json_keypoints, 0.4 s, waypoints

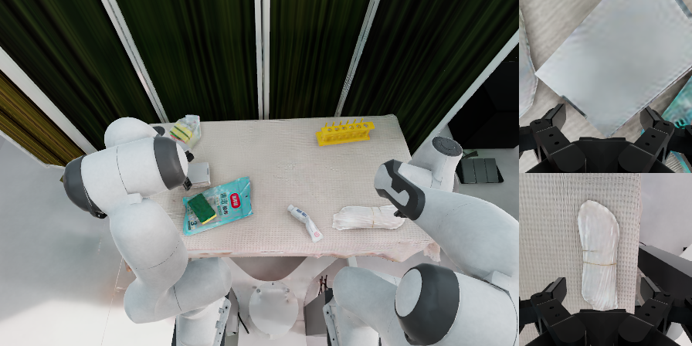R 325 -381 186, 0 0 -100, -100 -6 0, 85. L 450 408 25, -2 -1 -100, -58 -81 2, 85. Camera -98 43 1098, 49 3 -87, 5 -100 -1
{"right": {"points": [325.1, -380.5, 305.7, 377.4, -377.7, 185.7, 272.7, -383.5, 185.7]}, "left": {"points": [451.7, 408.5, 145.2, 419.0, 365.0, 26.1, 480.1, 450.2, 24.3]}}

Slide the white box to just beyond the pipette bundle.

{"right": {"points": [325.2, -380.5, 305.6, 377.6, -377.7, 185.5, 272.8, -383.7, 185.6]}, "left": {"points": [494.6, 357.7, 142.7, 457.2, 321.3, 22.5, 533.0, 393.9, 22.8]}}
